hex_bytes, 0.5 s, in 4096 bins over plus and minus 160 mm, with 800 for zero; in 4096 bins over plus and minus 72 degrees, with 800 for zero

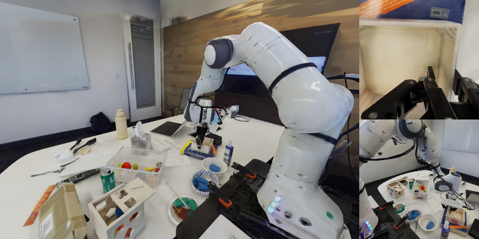R 164 524 907, -1 100 0, -43 0 -90, 26. Camera 610, 1 34 94, 100 -3 0

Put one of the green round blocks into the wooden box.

8098017FD800800800B45
